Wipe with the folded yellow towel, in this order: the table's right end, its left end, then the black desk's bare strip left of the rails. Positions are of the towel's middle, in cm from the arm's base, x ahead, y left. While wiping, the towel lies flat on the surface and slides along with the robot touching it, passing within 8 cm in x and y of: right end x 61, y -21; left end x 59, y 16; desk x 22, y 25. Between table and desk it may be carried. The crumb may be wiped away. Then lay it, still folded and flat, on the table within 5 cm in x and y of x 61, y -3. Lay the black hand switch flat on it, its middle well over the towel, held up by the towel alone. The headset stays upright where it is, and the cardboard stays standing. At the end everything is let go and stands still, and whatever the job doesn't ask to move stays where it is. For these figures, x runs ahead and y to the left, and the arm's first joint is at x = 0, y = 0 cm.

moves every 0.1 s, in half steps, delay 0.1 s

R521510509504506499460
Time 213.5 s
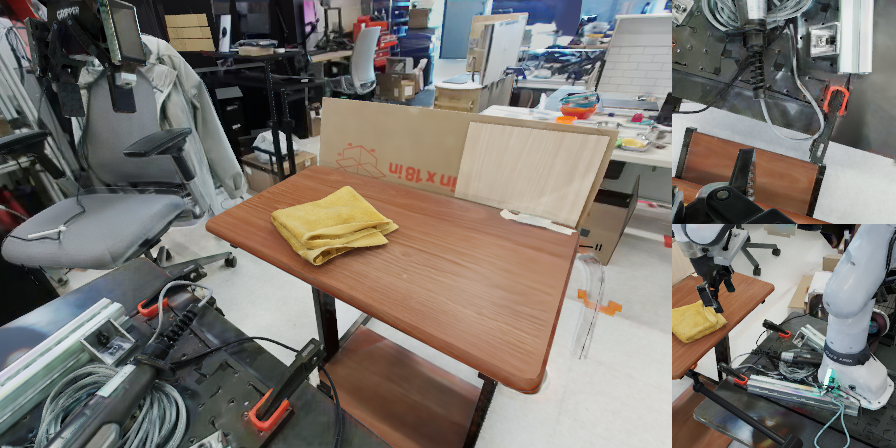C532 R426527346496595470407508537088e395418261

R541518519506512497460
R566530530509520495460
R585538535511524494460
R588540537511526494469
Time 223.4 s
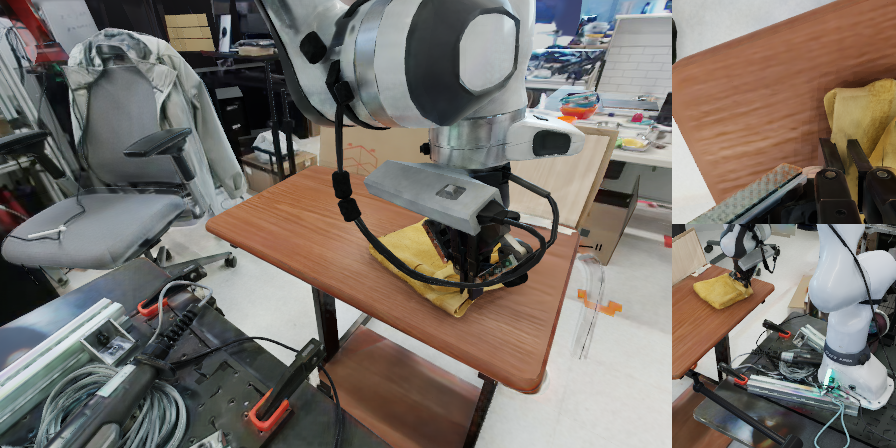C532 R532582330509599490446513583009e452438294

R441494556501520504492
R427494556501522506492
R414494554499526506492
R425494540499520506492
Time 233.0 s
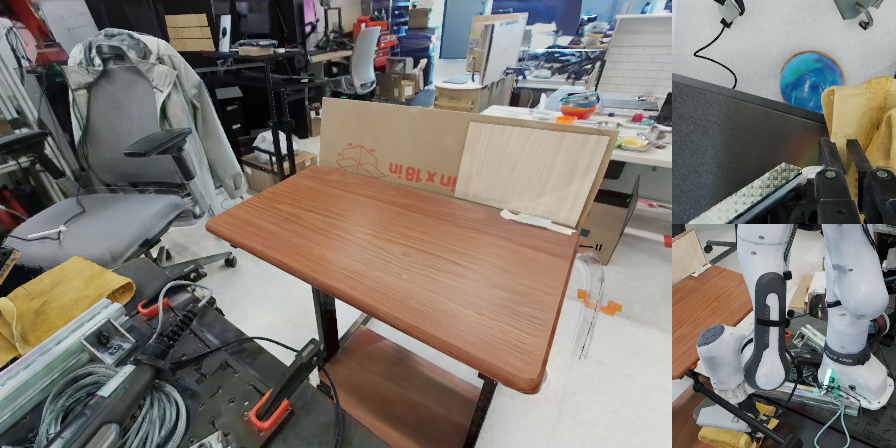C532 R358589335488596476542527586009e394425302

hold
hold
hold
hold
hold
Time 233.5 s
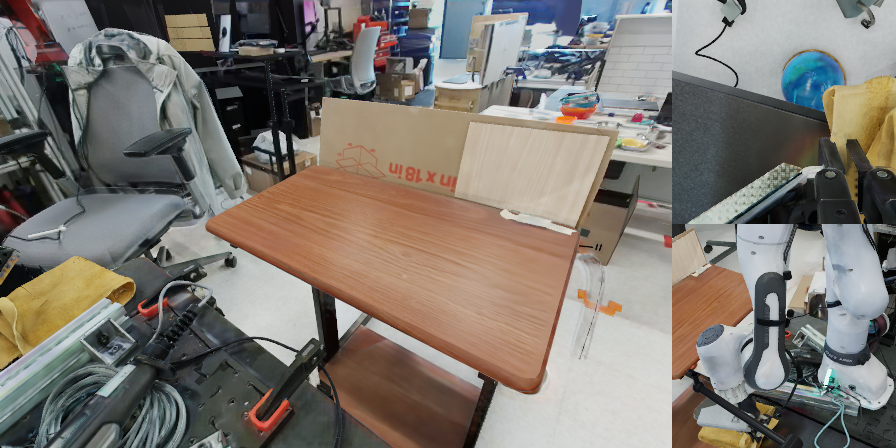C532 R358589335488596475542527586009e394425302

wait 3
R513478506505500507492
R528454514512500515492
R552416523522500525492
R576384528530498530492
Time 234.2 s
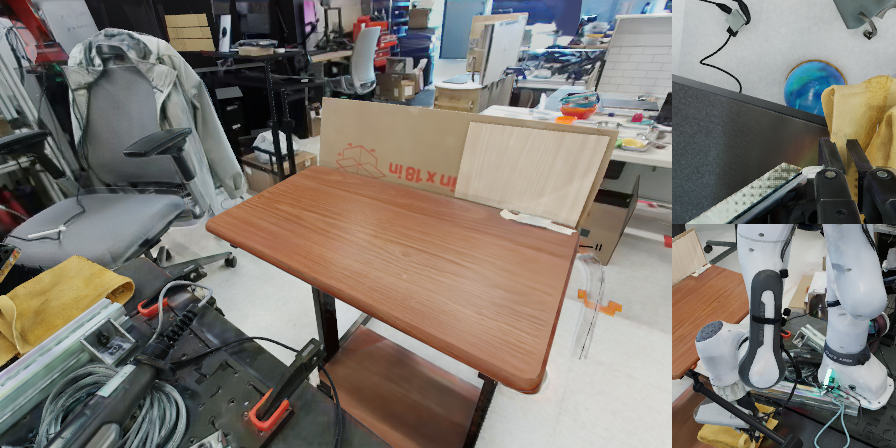C532 R358587336482596477541529586009e395424299

R592362528537498533492
R600352527541498533492
R600348527538492531492
R600350525534486530492
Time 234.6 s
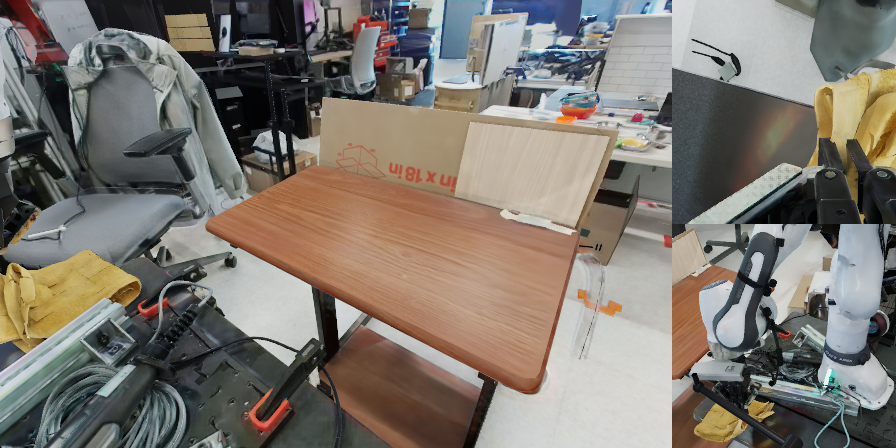C532 R369570343464593490536524590009e397418279

R596354528530478528492
R597362530525472525492
R597368534521468523492
R596372542517466522492
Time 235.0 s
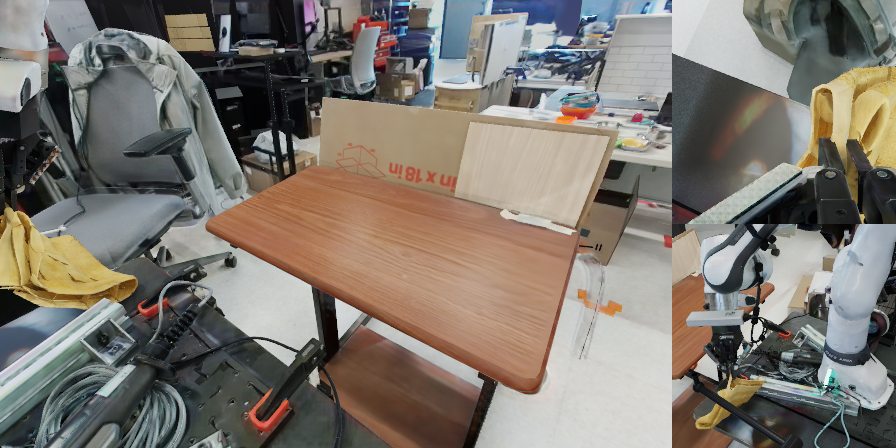C532 R382549348450586498522515596009e397417259

R601384549515464522492
R606396555515462524492
R600424555511462519492
R594450554506462515492
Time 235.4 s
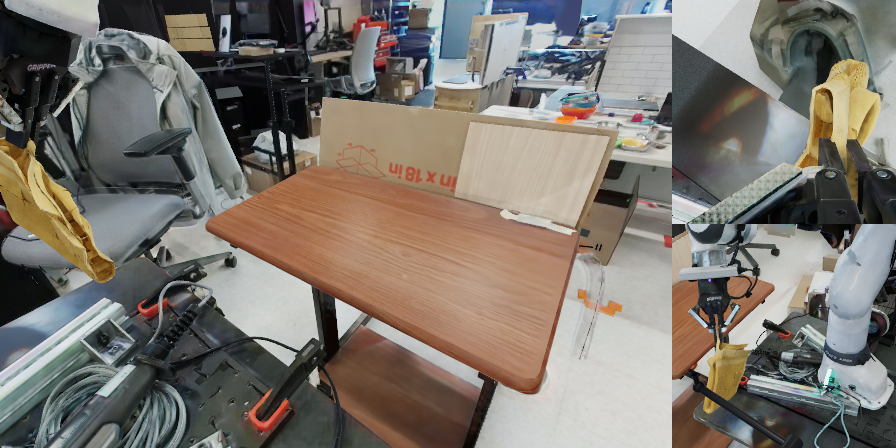C532 R396530355440580497503505600009e399417258

R585474549501456508492
R577488546497450504492
R577496546496446501492
R579500550496446499492
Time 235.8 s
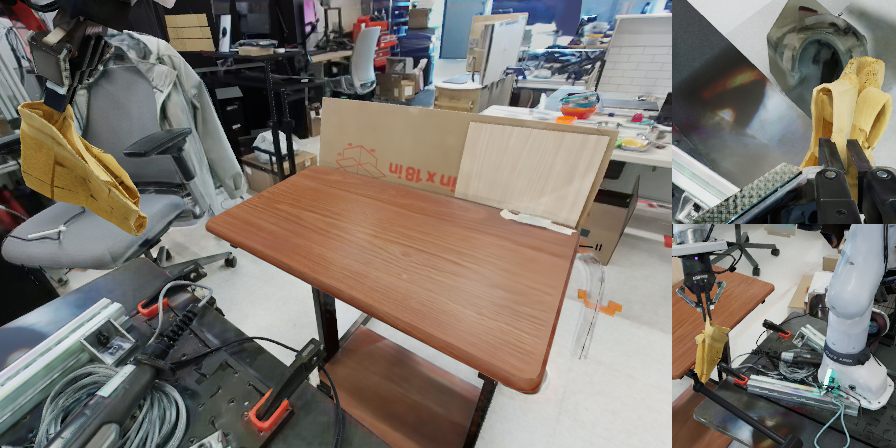C532 R407523360437577487480501598009e406417270

R583504551496446499492
R585508551496446499492
R588510553496446499492
R590514555497446496492
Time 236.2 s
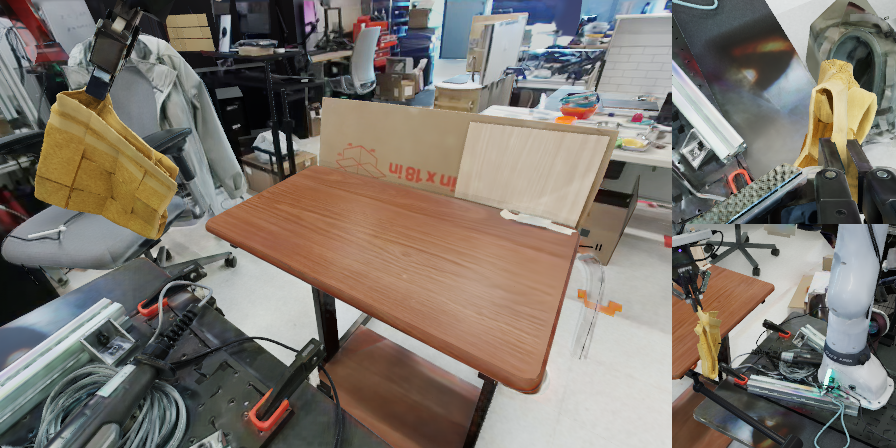C532 R416521366443577471454500589009e413420285

R592516556497446496492
R590516557497444496492
R588514557497444496492
R585514559497444496492
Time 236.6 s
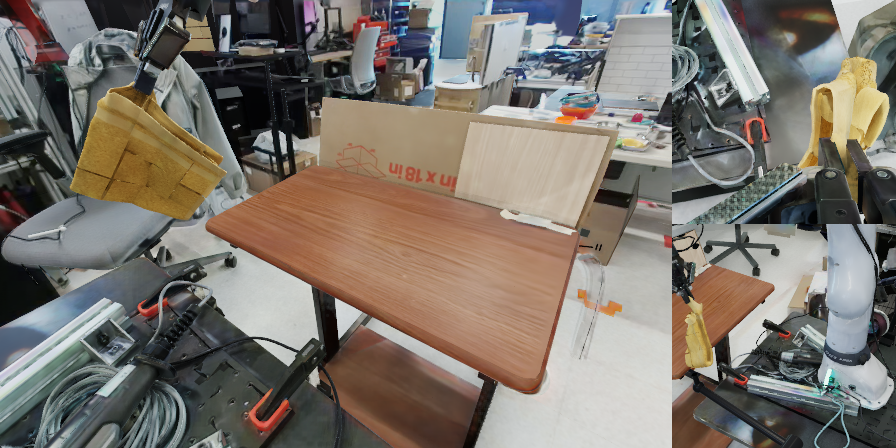C532 R430522373454577456429499571009e419426300

R585514561497444494492
R585514561499444494492
R585514563499444494492
R583512564499444494492
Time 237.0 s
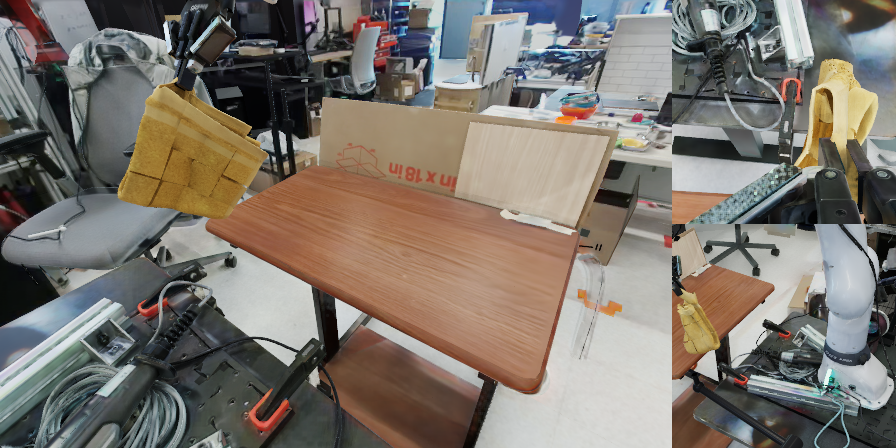C532 R440523378466578447414498552009e423432310

R583514562499446494492
R581514560499446494492
R580518554499444494492
R579520550499444494492
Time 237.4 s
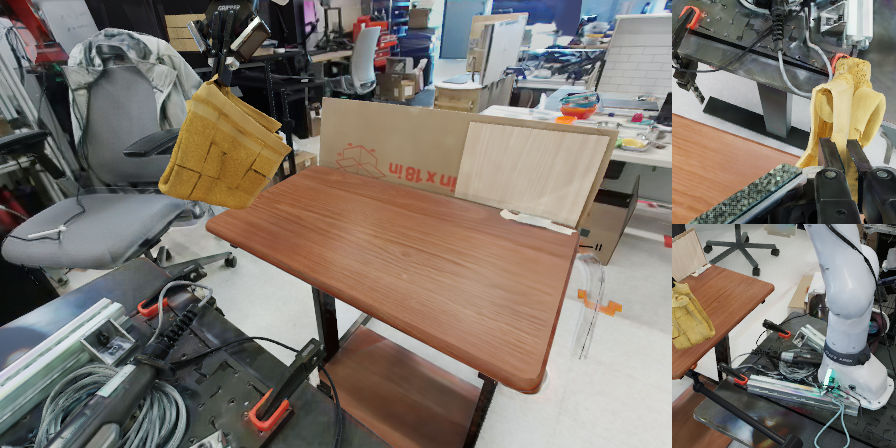C532 R452523384482578441404498527009e425439318

R578526544501448494492
R578528538503454494492
R582538525505466493492
R589546520511476494492
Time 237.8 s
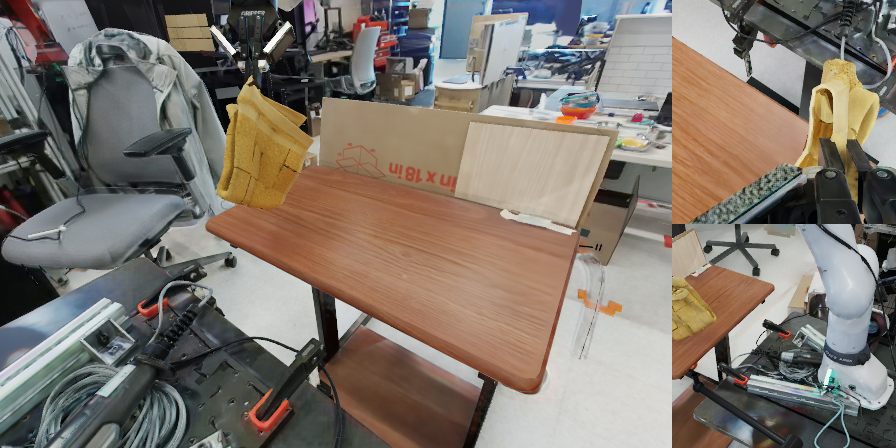C532 R464526388497578438400497500009e427444323

R593552514513482494492
R595558502513486494492
R593564490513486494492
R588568482513486494492
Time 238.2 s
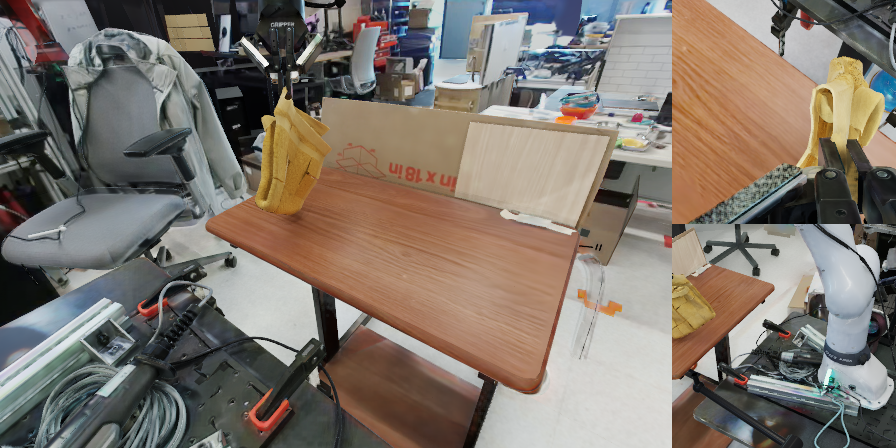C532 R475532388500581442400496495009e430445323

R565554487511488492492
R560556484511490492492
R558558484513490492492
R566564481517488492492
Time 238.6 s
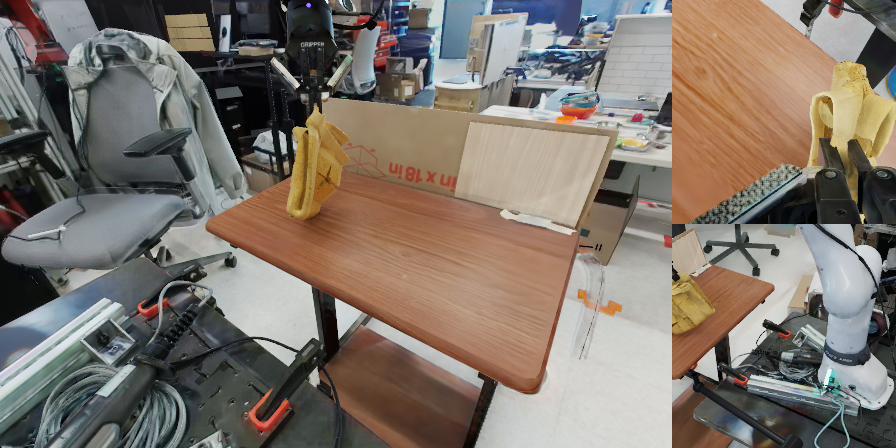C532 R487540385501584446400496491009e434445321

R552552483515490492492
R551556477519492491492
R549560475525494491492
R551568473529494490492
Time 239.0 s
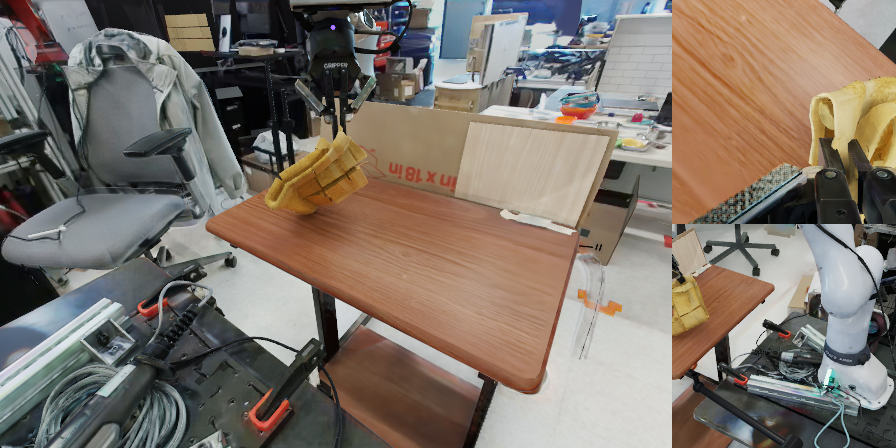C532 R495548382503587452401497489009e437445318

R537554475525496491492
R537556471525496493492
R537558473527496492492
R541564472531496494492
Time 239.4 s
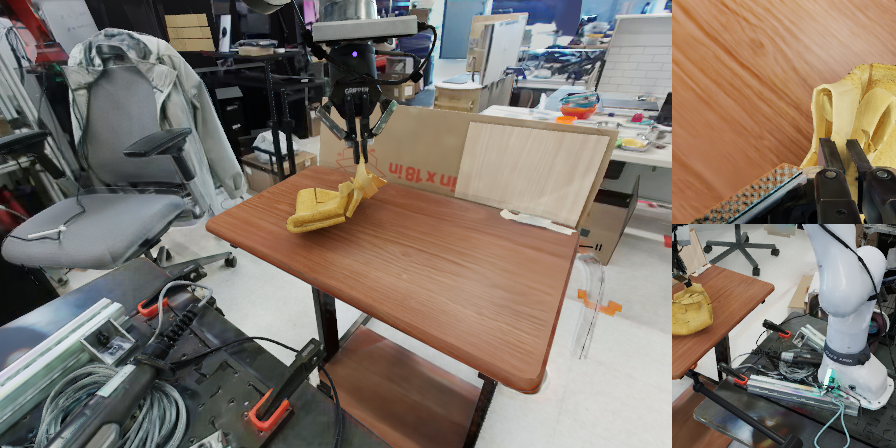C532 R503557378505592462401500489009e440443314

R529552478526498495492
R529552476528498496492
R531554478530498496492
R539560475534498496492
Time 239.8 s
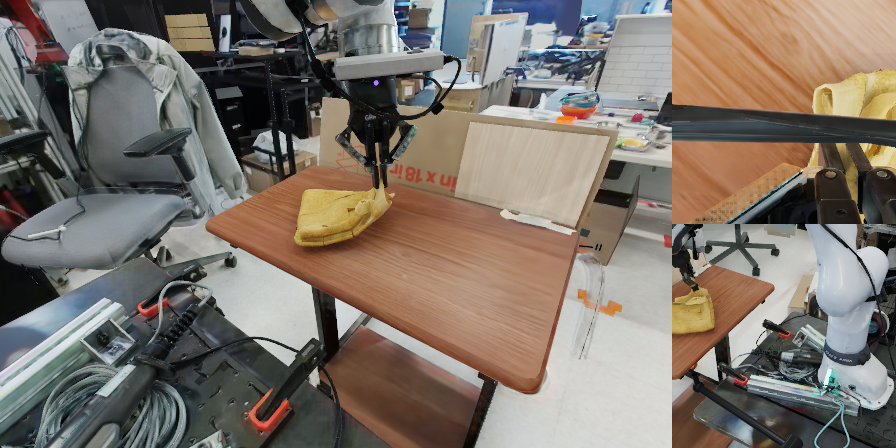C532 R511568374506596474401503489009e443442310

R527544478526498495492
R529538476526498495492
R528532482524498495492
R526530486524498497492
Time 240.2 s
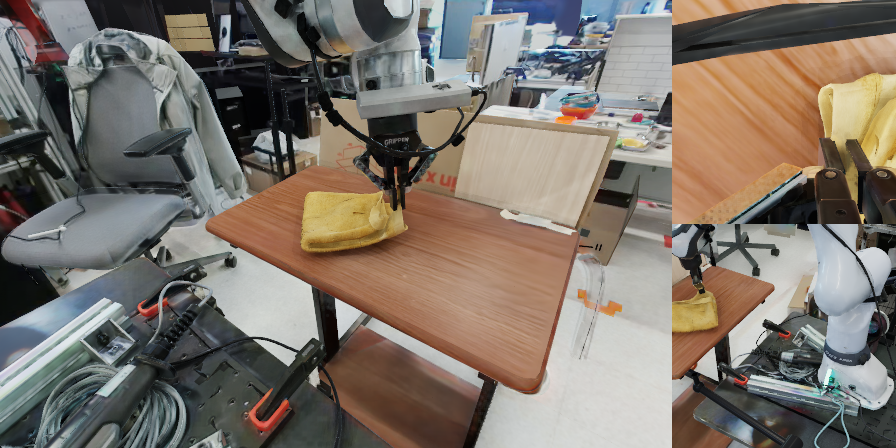C532 R517574370507598484401505489009e447442307

R524528487522498497492
R515520494518498496492
R510520499516498496492
R507518505514498496492
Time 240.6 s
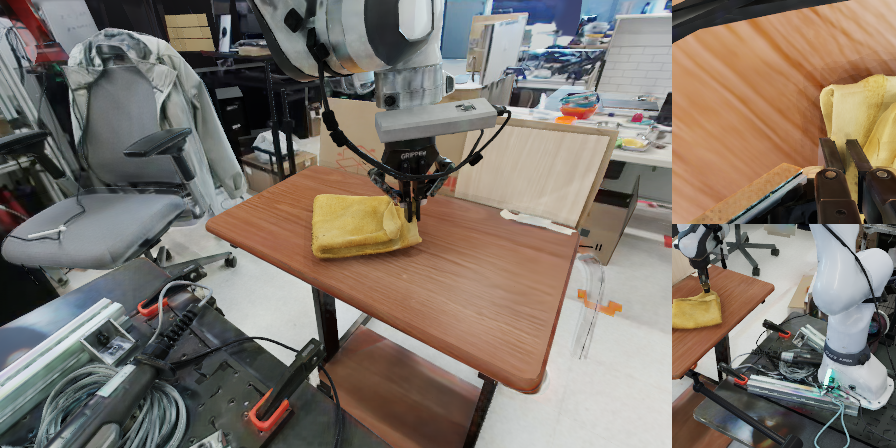C532 R522577366507599491401506490009e449442305

R505518507514498498492
R507518505514498496492
R507518505514498496492
R506518503512498496492
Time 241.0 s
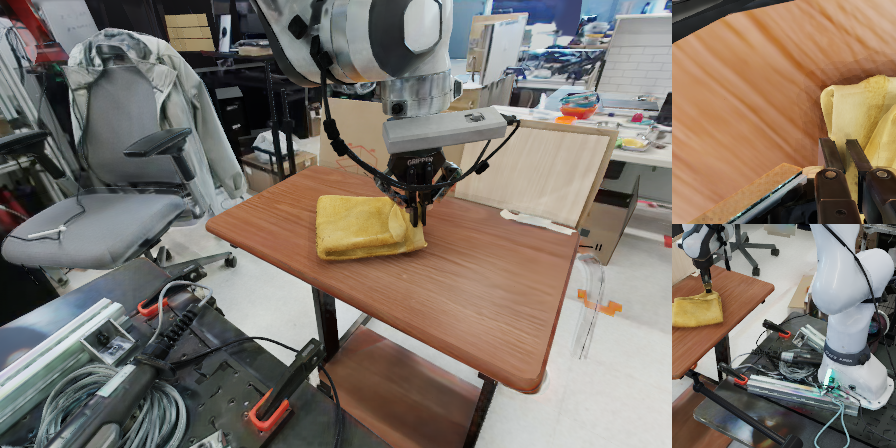C532 R524579364508600495401507490009e451443303

R506516503512498496492
R503514508512498496492
R499510510510498497492
R496508513508498497492
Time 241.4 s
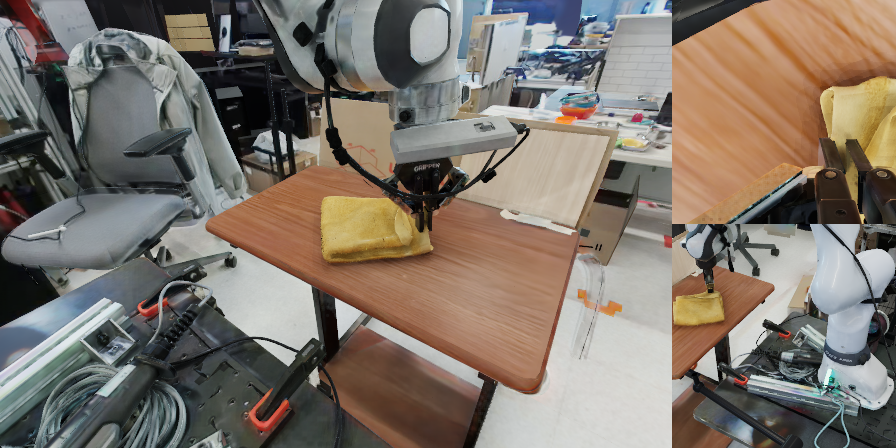C532 R526580363508600498401507490009e452443303

R494506515508498497492
R492506515508498497492
R494506515508498497492
R493506511
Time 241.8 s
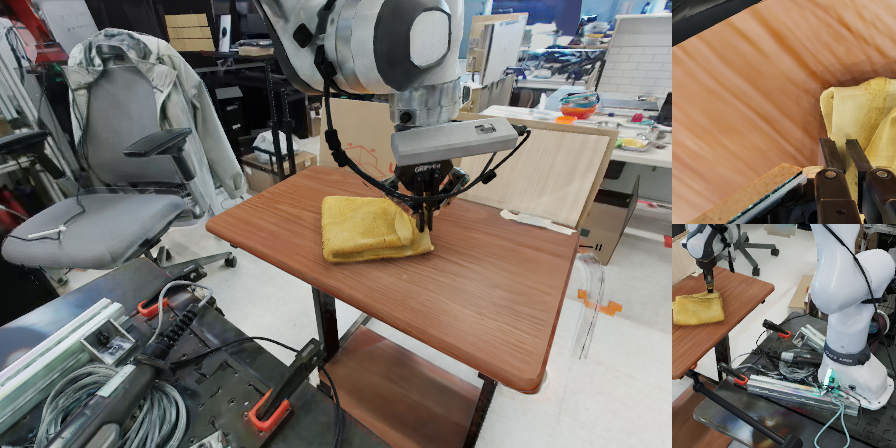C532 R526580364508600499401508490009e452443302

R495504507
R498502502
hold
hold
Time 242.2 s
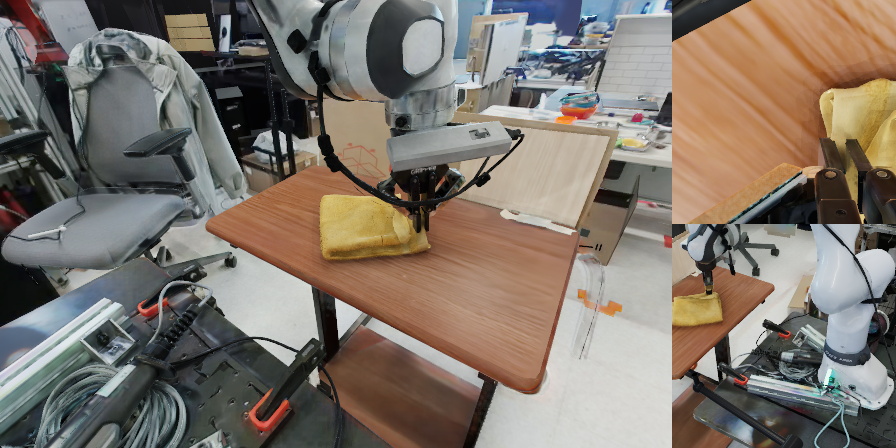C532 R525581365509600501401509490009e452443302

hold
hold
hold
R502500500498500500522
R500500500498500500522
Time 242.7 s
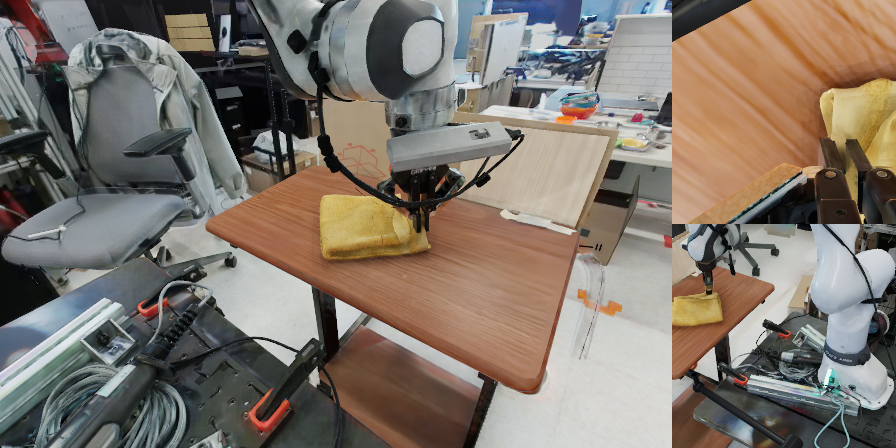C532 R525581365509600501401509490009e452443302

R500500500498500500521
R500500500498500500512
R500500500
hold
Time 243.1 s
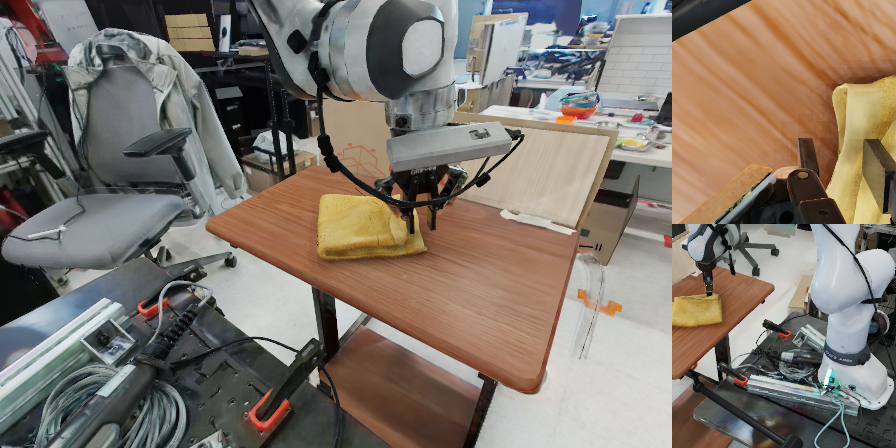C532 R525581365509600501401509490030e452443302

hold
hold
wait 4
R504472497
R507444495
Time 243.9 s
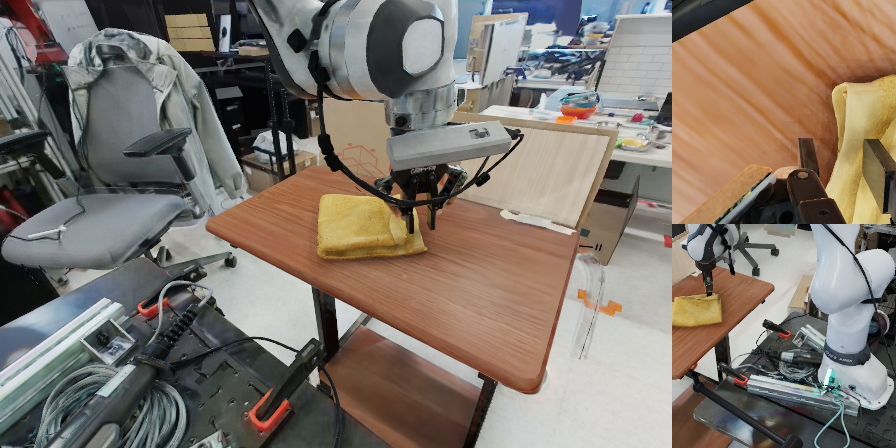C532 R525581365509600501401509490030e452443302

R500406486
R489376475
R458386459496506503506
R430410447493510505506
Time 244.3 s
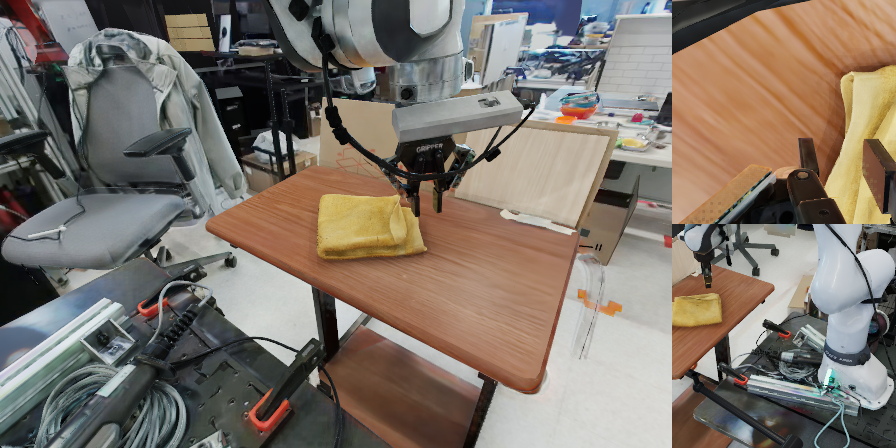C532 R527571365509600500401509490031e449439300

R411442439489514506505
R399468437489518506506
R395480437486518504506
R396484433486518504506
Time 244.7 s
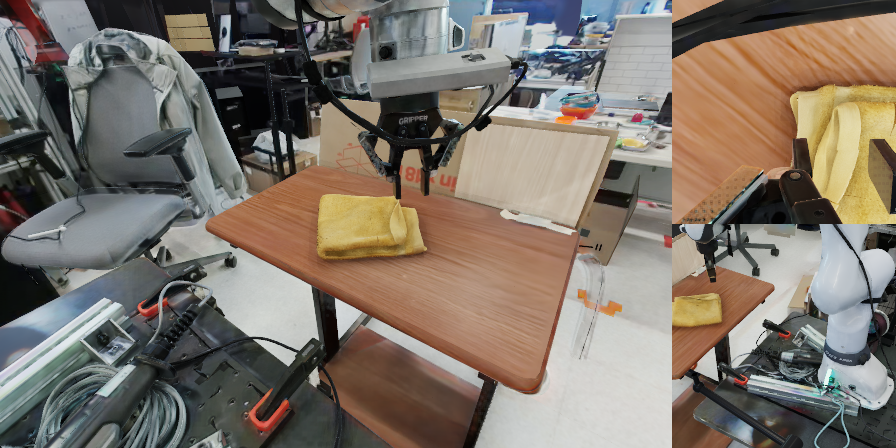C532 R517562359506600494400505495040e441432295

R422484442488514502500
R423482440488512500506
R423480436488514500506
R414480431486516500500
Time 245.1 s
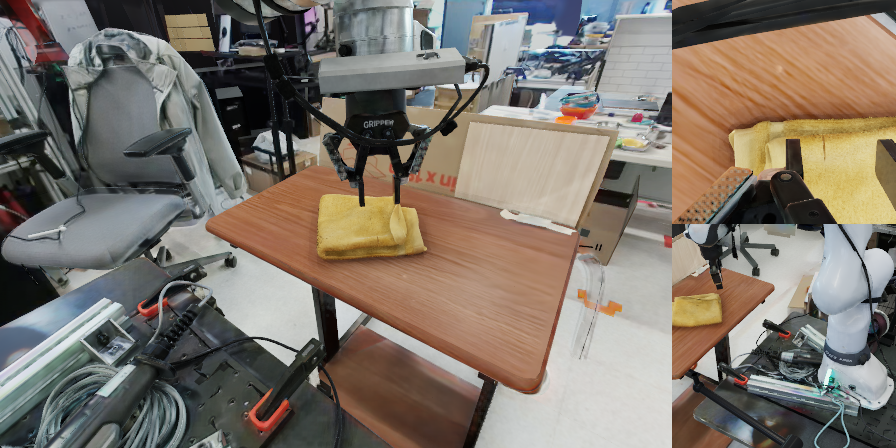C532 R504561352502599486400502502049e434427292

R430480443490512499500
R428480441490512497505
R423480440488514498505
R412480433486516500500
